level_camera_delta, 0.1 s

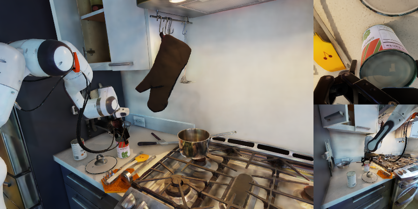R -243 474 987, 12 99 12, -74 1 68, 87. Camera 564, -2 26 97, 100 8 0

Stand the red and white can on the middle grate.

R499501497500500500500
